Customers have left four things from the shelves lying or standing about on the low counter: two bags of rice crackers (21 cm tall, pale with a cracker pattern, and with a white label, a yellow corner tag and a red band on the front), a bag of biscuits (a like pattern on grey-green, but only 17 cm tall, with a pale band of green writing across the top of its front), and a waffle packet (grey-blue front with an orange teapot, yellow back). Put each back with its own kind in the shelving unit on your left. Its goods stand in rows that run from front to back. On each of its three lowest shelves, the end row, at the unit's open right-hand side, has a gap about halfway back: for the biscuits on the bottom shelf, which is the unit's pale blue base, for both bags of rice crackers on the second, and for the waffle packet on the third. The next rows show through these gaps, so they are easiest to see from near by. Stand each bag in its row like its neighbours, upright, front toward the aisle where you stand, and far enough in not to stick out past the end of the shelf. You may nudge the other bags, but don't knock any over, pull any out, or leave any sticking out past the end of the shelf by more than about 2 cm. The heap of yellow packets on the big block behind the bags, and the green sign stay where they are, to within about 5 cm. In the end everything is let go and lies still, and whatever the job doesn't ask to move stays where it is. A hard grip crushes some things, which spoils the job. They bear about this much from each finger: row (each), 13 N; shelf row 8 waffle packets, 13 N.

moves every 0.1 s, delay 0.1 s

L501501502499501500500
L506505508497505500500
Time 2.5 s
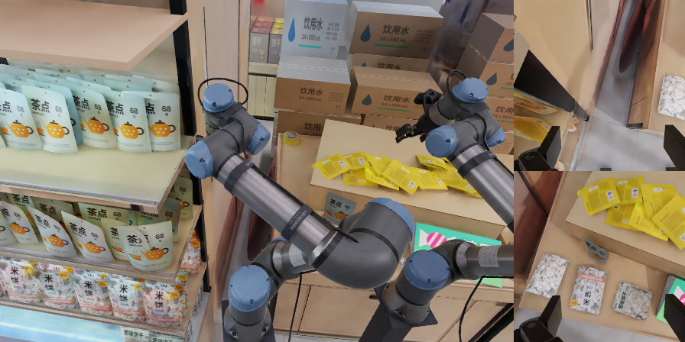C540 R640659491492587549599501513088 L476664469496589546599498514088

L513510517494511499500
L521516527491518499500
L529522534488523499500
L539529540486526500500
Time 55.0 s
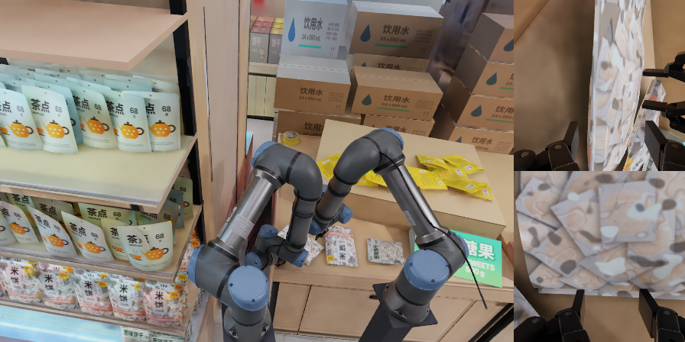C540 R586827518498600498427500568050 L561825495567548557537412531060

R500503499 L501502501
R500503499 L501502501
R500502499 L501502501
L502502501
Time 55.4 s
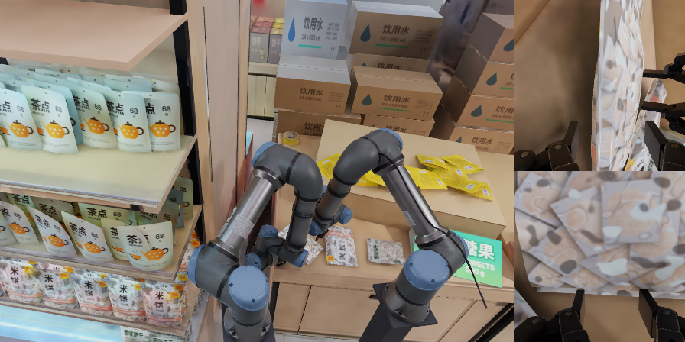C540 R586828518499600498427500568050 L561826495567548557537412531060

L502501502
L502501502
L502500502
L502500502
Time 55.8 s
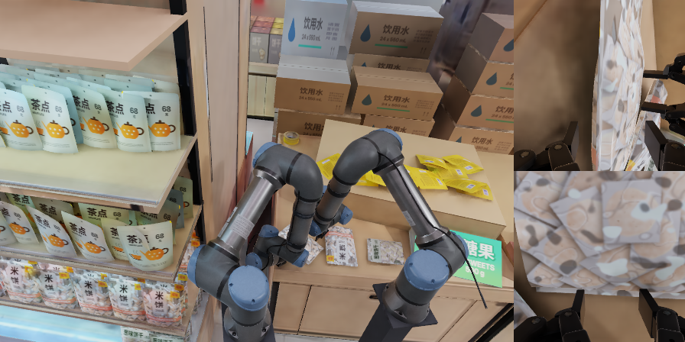C540 R586829518498600498427500568050 L562826496567548557537412531060

L502500502
L502500503
L502500503
L502500503
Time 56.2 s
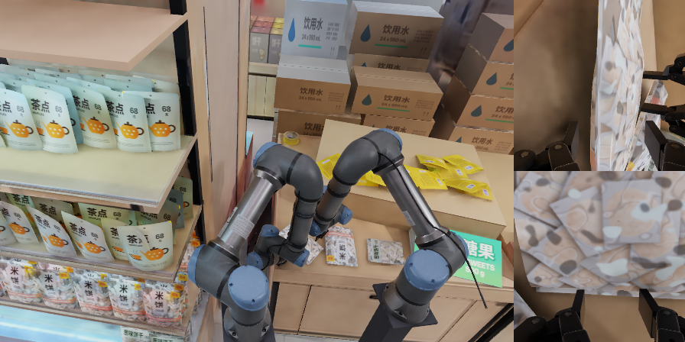C540 R586829518498600498427500568050 L563826497567548557537412531060

L502500502
L502500502
L502500502
L503500503
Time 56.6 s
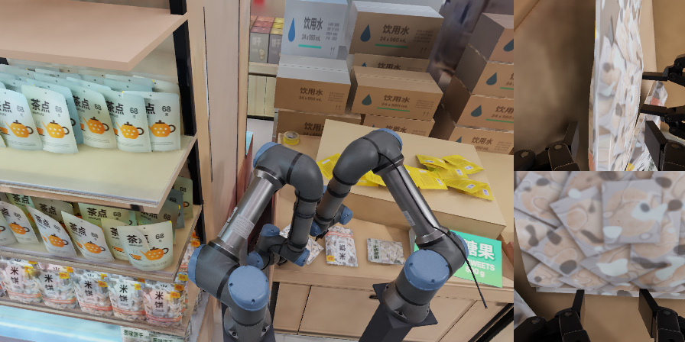C540 R586829518498600498427500568050 L563827497567548557537413531060

L503500502
L503500502
L502499502
L502499503
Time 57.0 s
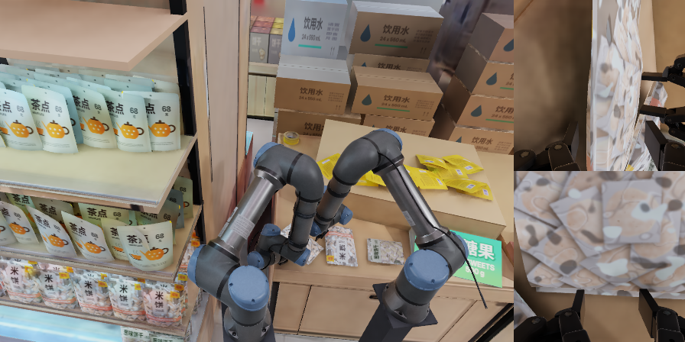C540 R586829518498600498427500568050 L564827498567548557537413531060

L502499503
L503499504
L503499503
L503499503
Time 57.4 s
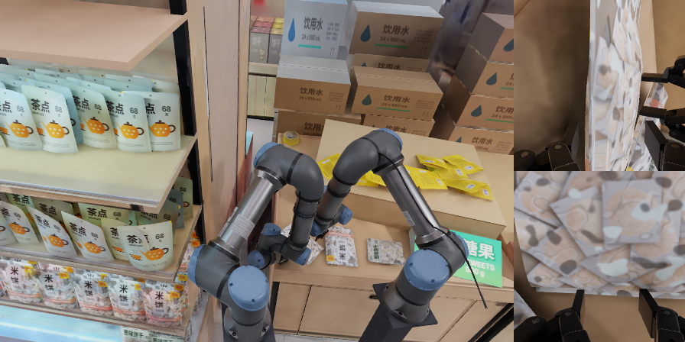C540 R586829518498600498427500568050 L565827499567549557537413532060

L502499503
L502499503
L502499503
L502499503
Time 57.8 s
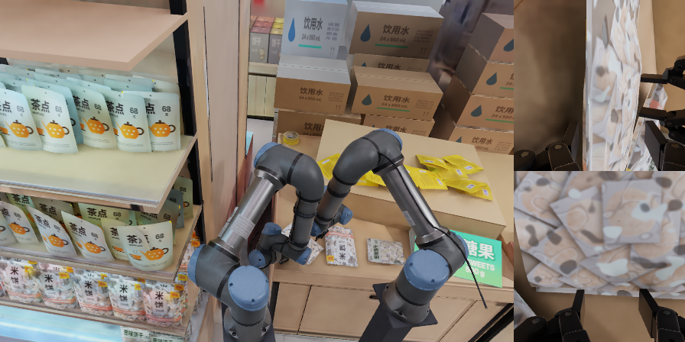C540 R586829518498600498427500568050 L565827499567549557537413532060

L503499503
L503499503
L503499503
L502499502
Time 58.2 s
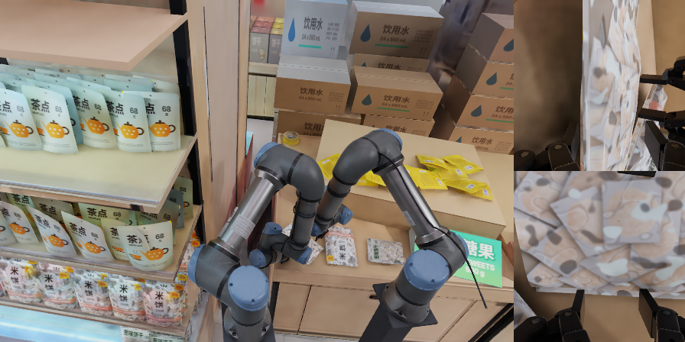C540 R586829518498600498427500568050 L566827500567549557537413531060

R500498500 L501499501
R500497500
R501497501
R500496502
R500496502
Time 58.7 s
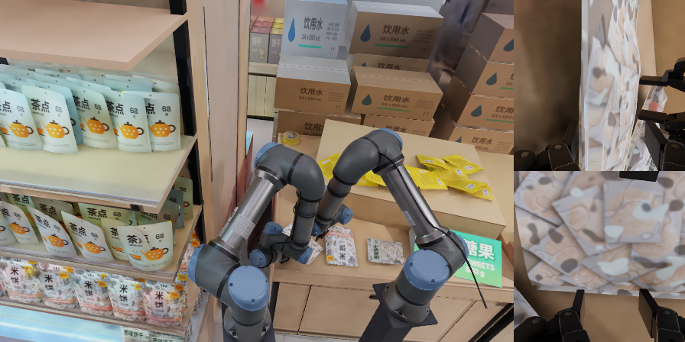C540 R586828517499600498427500568050 L566827500567549557537413531060

R499495502
R500495502
R500495502
R500495502
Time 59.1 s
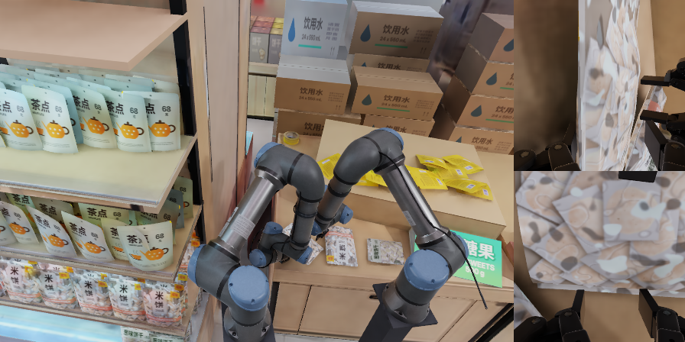C540 R586827517499600498427500568050 L566827500567548557537413531060

R500495502
R500496502
R501498502
R501499503
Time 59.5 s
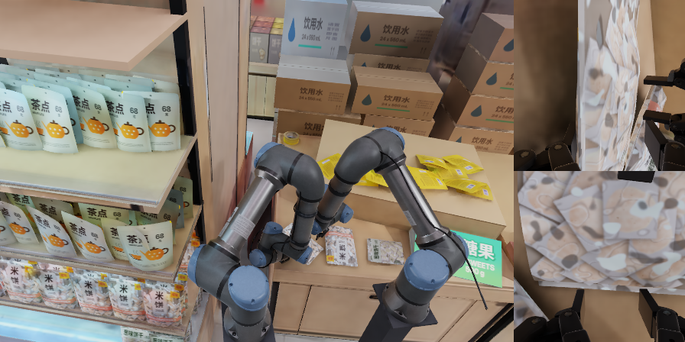C540 R586827518499600498427500568050 L566827500567548557537412531060

R501499503
R501499504
R502500503
R502500503
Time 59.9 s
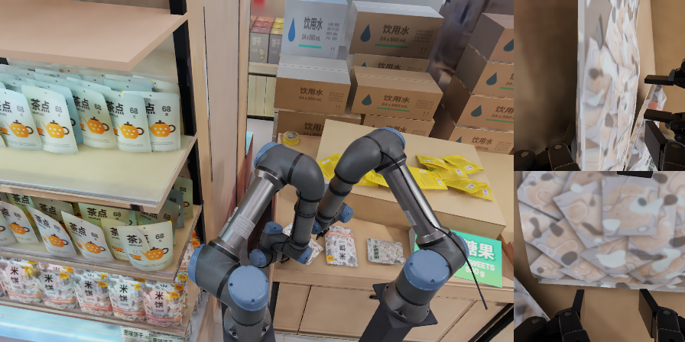C540 R587826519498600498427500568050 L566827500567548557537412531060

R502500502
R502500503
R502501503
R502501503
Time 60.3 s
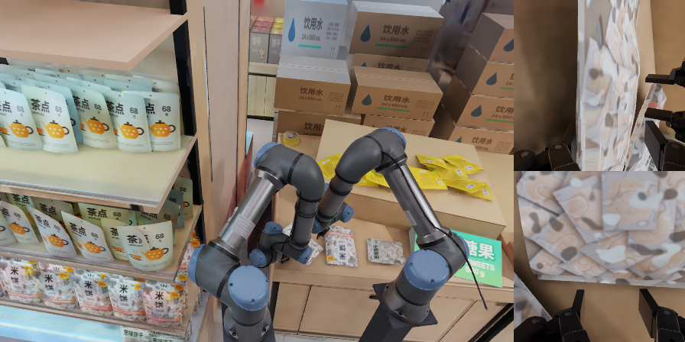C540 R588826519498600498427500568050 L566827500567548557537412531060

R502501502
R502501502
R502501503
R502501503
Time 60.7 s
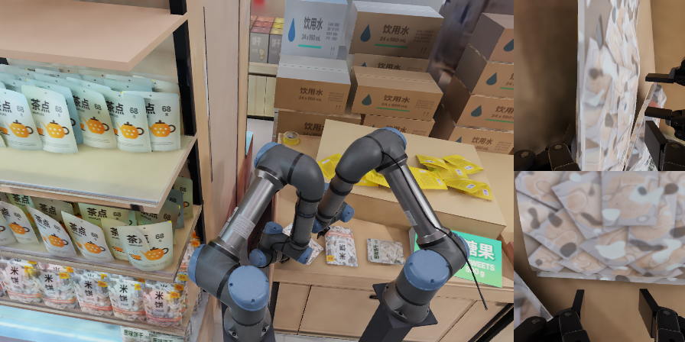C540 R588827520498600498427500568050 L566827500567548557537412531060

R502501503
R502501502
R502501502
R502501502
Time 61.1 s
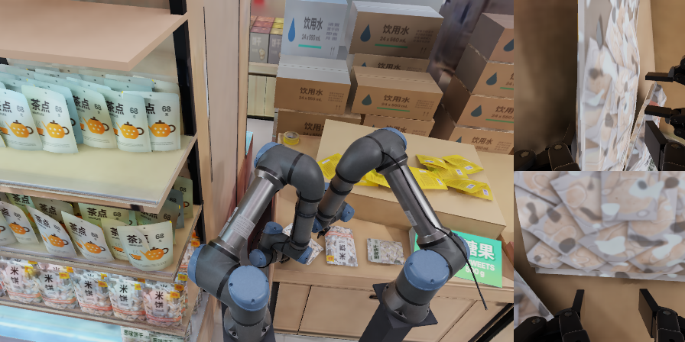C540 R589827521498600498427500568050 L566827500567548557537412531060

R502501503
R502501503
R502501503
R503501502
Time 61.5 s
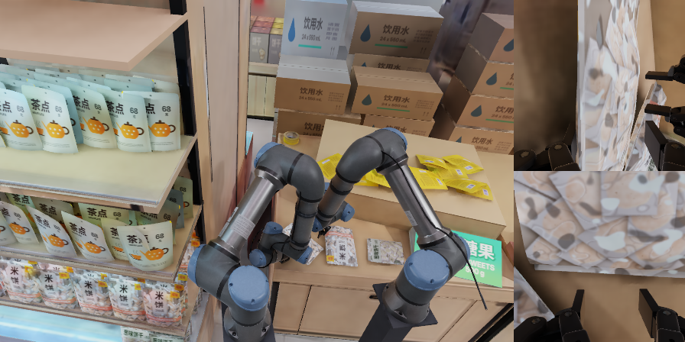C540 R589827521498600498427500568050 L566827500567548557537412531060

R502500502
R501501501
R500502501
R500503501
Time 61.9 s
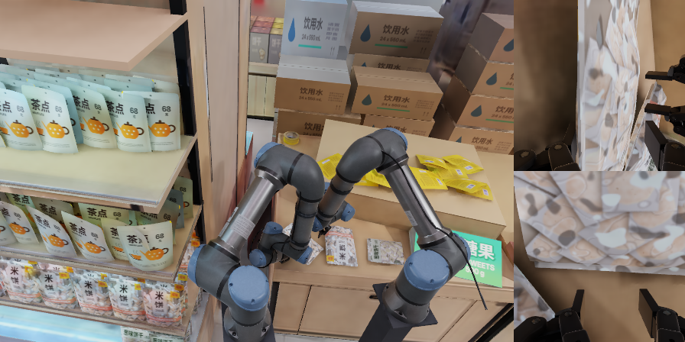C540 R590827522498600498427500568050 L566827500567548557537412531060

R500503501
R500503500
R500503500
R499503500
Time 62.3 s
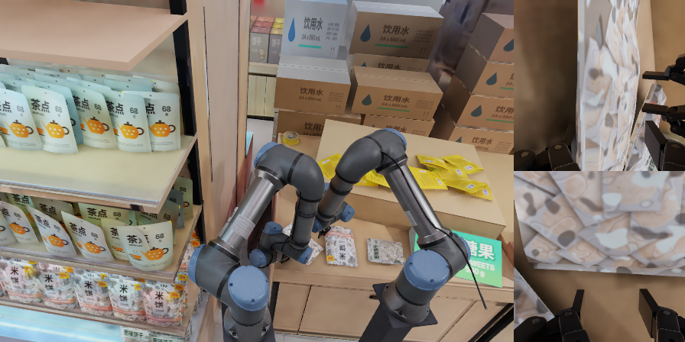C540 R590828522499600498427500568050 L566827500567548557537412531060

R499503501
R499503501
R500502501
R500503500
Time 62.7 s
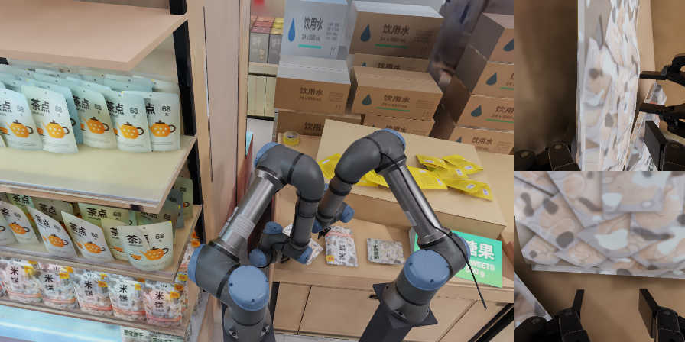C540 R590830522499600498427500568050 L566827500567548557537412531060

R500503500
R499503500
R499502501
R499503501
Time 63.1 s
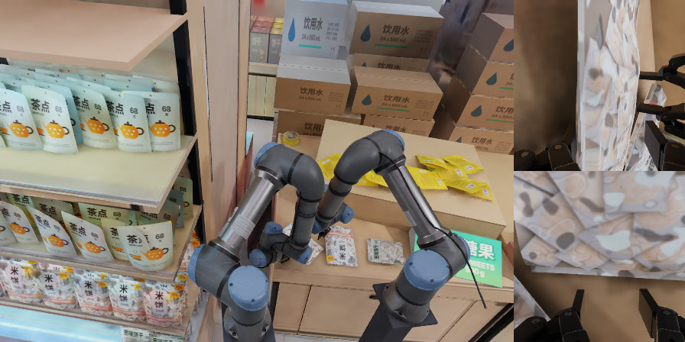C540 R590831521499600498427500568050 L566827500567548557537412531060

R500503501
R499503500
R499502500
R499503500
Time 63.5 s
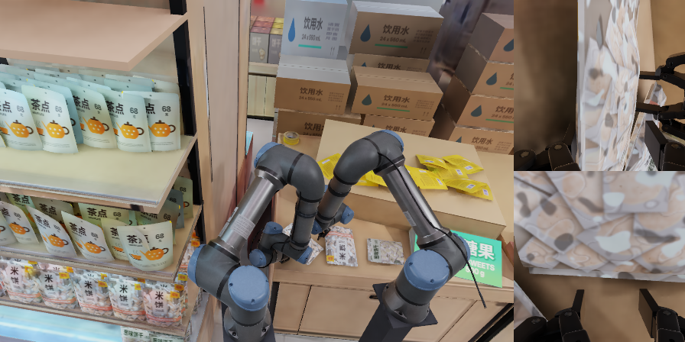C540 R590831521499600498427500568050 L566827500567548557537412531060

R500502501
R499502500
R498501500 L500499500
R498501499500499501500
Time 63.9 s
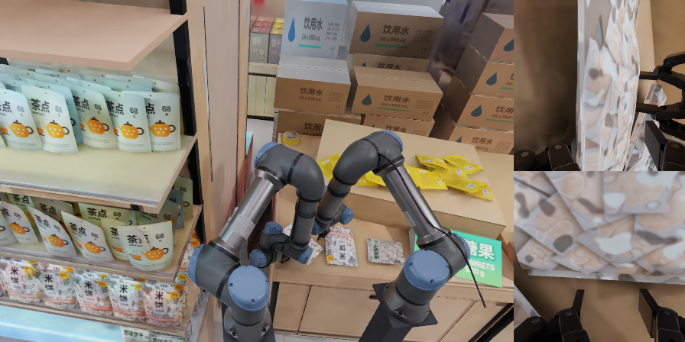C540 R589832521498600498427500568050 L566826501567548557537412531060

R498501499
R498501498499499501500
R498502498
R498502498498500501500 L500500500501500499500
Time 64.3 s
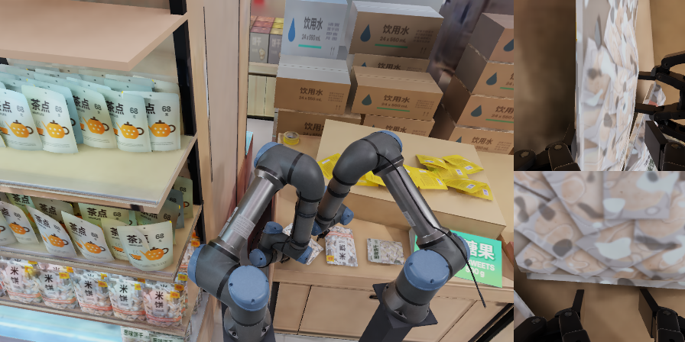C540 R589833520497600497426500567050 L566826501567548557537412531060

R498502499
R498501498
R498501498499500501500
R498501498 L500500500
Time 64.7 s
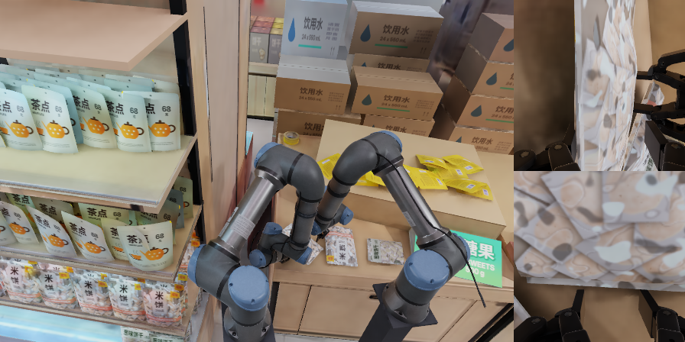C540 R588833520497600496426500567050 L566826500567547557536412531060

R498502498499499501500
R498502498499499501500 L500499501
R498502498
R498501498498500501500 L500499500501500499500
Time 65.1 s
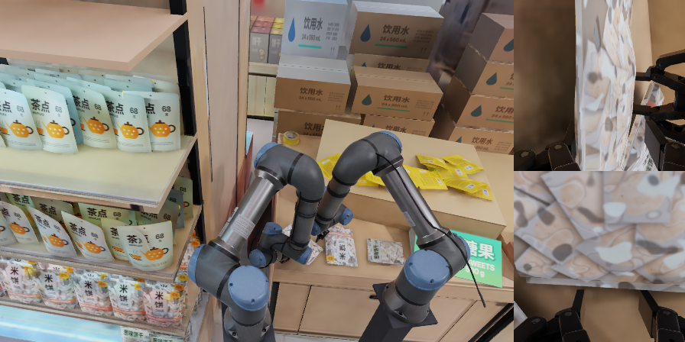C540 R587833519495600495426500567050 L566826501567547557536412531060

R498501499
R498501498
R498502498499500501500
R498502498
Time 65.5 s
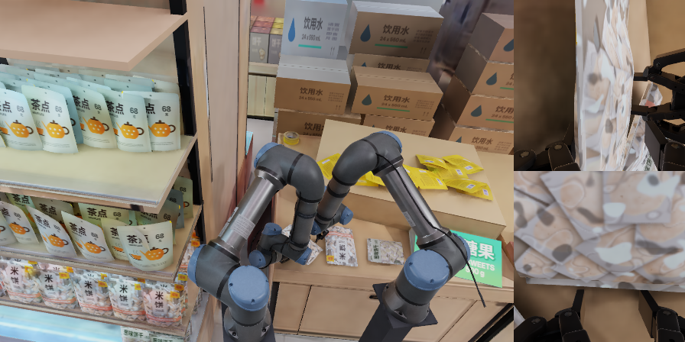C540 R587834519495600493426500567050 L566826501567546557535411530060

R498502498
R498501498499499501500 L501499501501500499500
R497500498498499502500 L501499501
R497500498 L500499500
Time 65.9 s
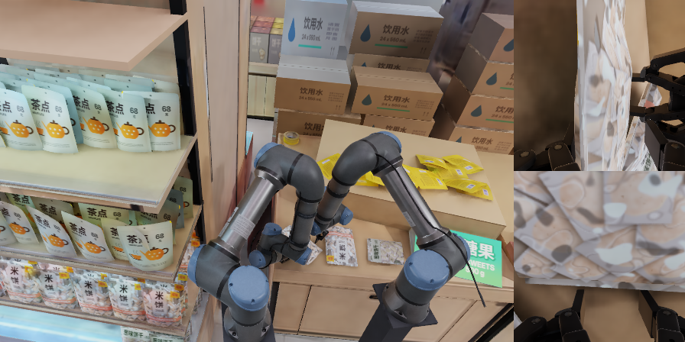C540 R586834518493599492425500567050 L567826501568546558535411529060

R498500498498500501500 L500499500500500499500
R498500498
R498500498498500502500 L501498501
R498500498 L500499501501500499500
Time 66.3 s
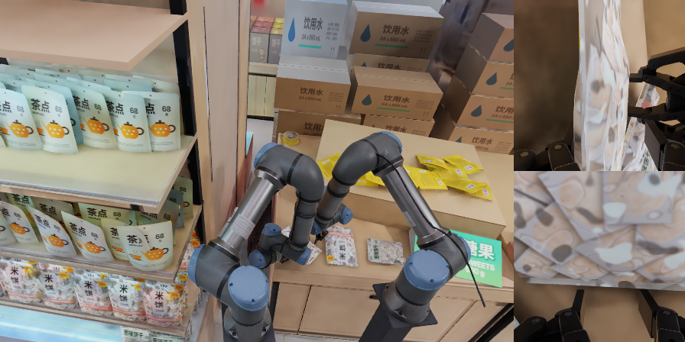C540 R585834517492599490425501566050 L567825501568545558534411529060

R498500498
R498500498499500501500 L501499501
R498500498498500501500
R498500498498500502500 L501499501501500499500
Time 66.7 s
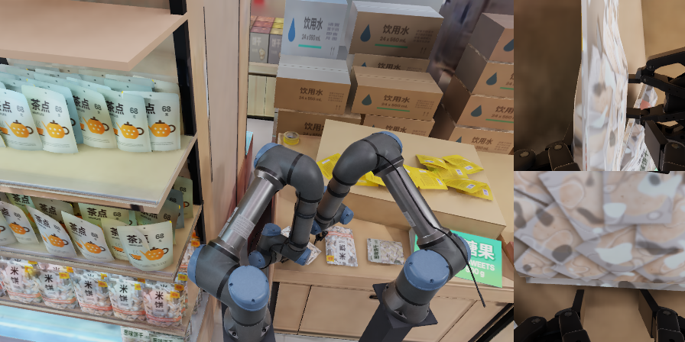C540 R584834516490599488425500566050 L567825501568544558533410529060

R498500498
R498500498499499502500
R498501498498499501500 L500500501501500499500
R498501498 L500499501
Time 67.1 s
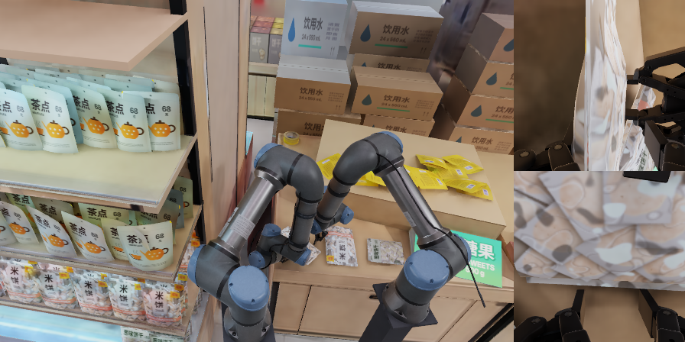C540 R584834516488598487425500566050 L567825501569543558533410528060

R498501498498500501500
R498500498 L501499501
R498500497498500502500 L501498502501500499500
R498500498 L502498502
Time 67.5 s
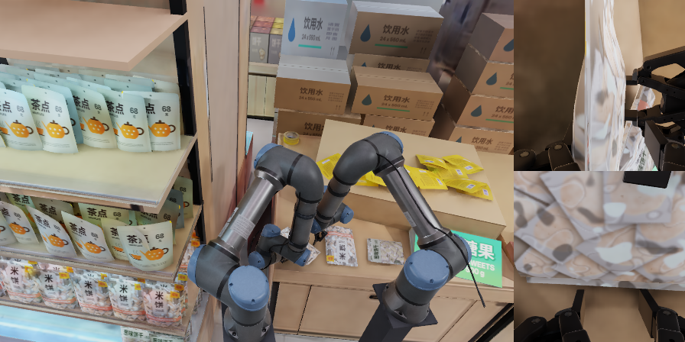C540 R583834515487598484425500566050 L567825501569542559532409528060

R498500499 L501498502
hold
hold
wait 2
L500499500500500500475
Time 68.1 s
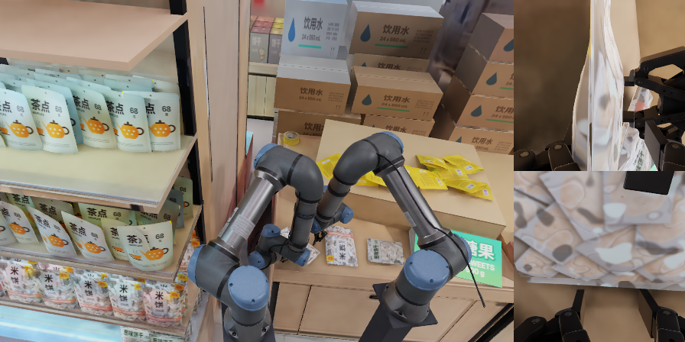C540 R583834515486598484425500566050 L567824502570541559531409527060

L500499500500500500475
L500499500500500500477
L501498501501500499494
L501498501
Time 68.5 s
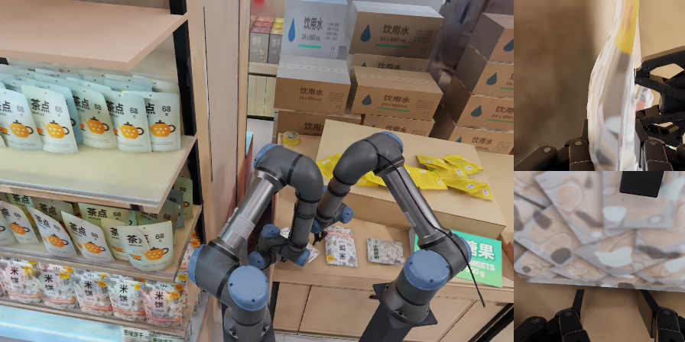C540 R583834515486598484425500566050 L567825501569542559532409527036

L501498501
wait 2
R502495501
R504490504 L500498500
R506485506 L500497500
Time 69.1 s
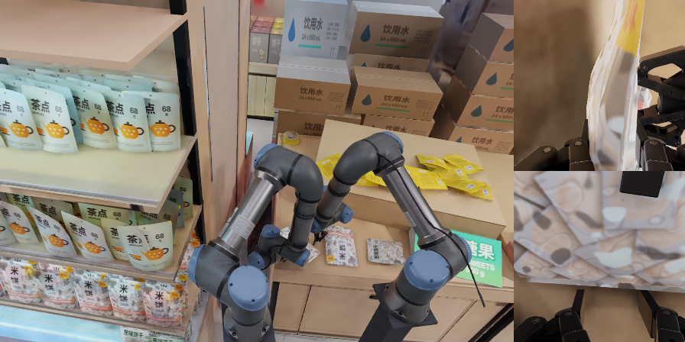C540 R583834515486598483425500566050 L567824502570541559531409526036

R505485507 L500497500
R505486507 L500497500
R504489506 L500497500
R507475508 L497487497
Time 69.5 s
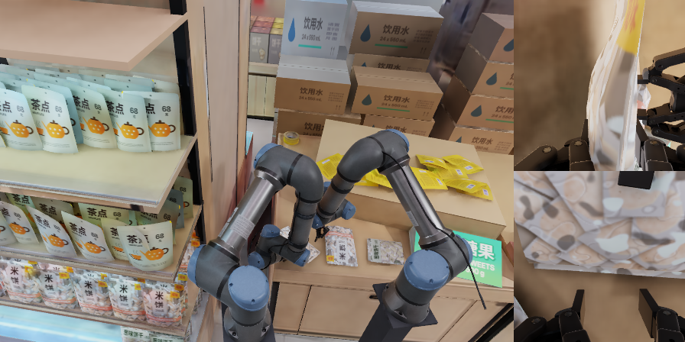C540 R585829517486598483425500566050 L567824501570541559531409526036

R509461511 L495477495
R508466510 L495480495
R503485505 L498491498
hold
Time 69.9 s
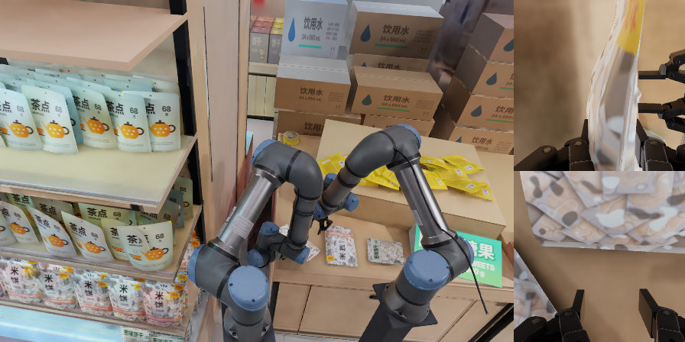C540 R587819519486598483425500566050 L566818500570541559531409526036

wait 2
R507500501500503500500
R525503501501511498500
R550505501502522495500
R572507498503532492500
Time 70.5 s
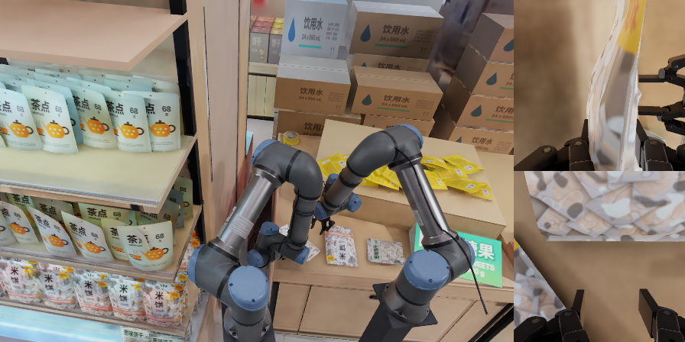C540 R593820519486598485430501572050 L566818500570541559531409526036

R585506494503539491500
R590505489504542491500
R587502484504541491500
R578499481504537492500
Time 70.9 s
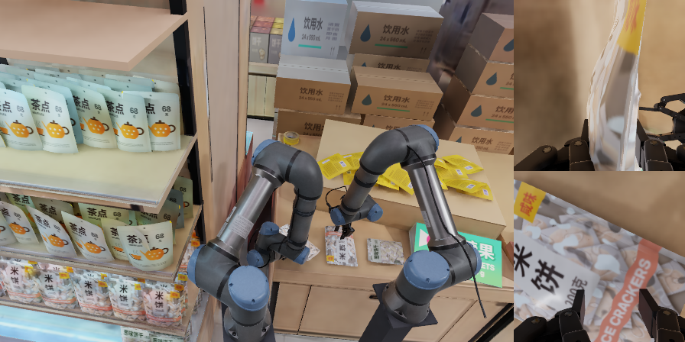C540 R623822516492600494472503596050 L566818500570541559531409526036

R562498482504531494500
R539498488503520496500
R517499495502509498500
R504499499
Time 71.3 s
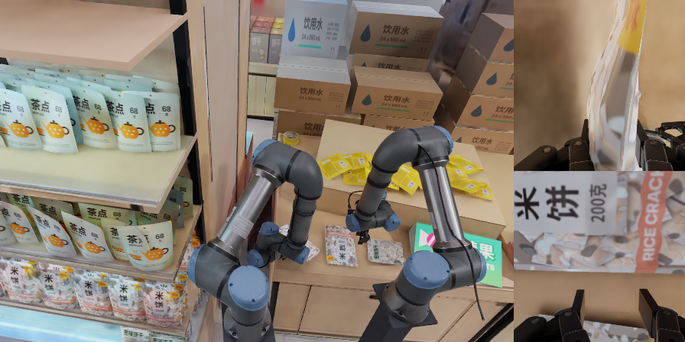C540 R643822510499600500507500600050 L566818500570541559531409526036

hold
hold
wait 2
L502493500496495504500
L503487499491490508500
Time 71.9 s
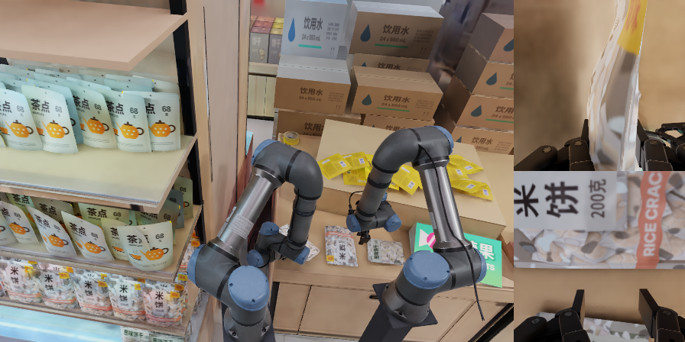C540 R644822510499600500508500600050 L566818500569541559531409527036

L501478495489486512500
L497476493491486513500
L491469489494486515500
L487465488495486515500
